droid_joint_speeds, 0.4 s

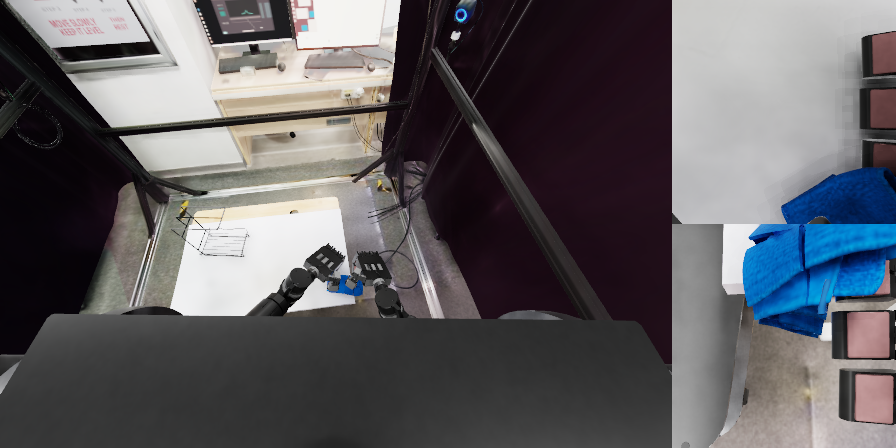R joints 107 -105 -120 -37 -98 21 118, 412 -65 45, 24 88 -40, 51 -47 -72, 27, tips -20 93 160, -35 118 147, -39 139 124, -36 159 100. L joints 66 110 107 30 118 3 82, 417 40 38, -25 -72 -65, -77 -26 58, 51, tips -24 -98 158, -25 -147 161, -31 -169 138, -32 -189 112. Torso joints 21. Base. Camera 115 0 1032, 51 1 -86, 1 -100 -1

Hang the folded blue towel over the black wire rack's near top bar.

[0.00, 0.02, -0.03, -0.01, 0.03, 0.01, 0.04, 0.77, 0.000, 0.000, 0.000, 0.000, 0.000, 0.000, 0.000, 0.000, 0.000, 0.000, 0.000, 0.000, 0.01, -0.02, 0.03, 0.03, -0.03, 0.06, -0.02, 0.66, 0.000, 0.000, 0.000, -0.009, 0.018, -0.014, -0.008, 0.021, -0.016, -0.007, 0.021, -0.015, 0.000, 0.000, 0.000, 0.000]
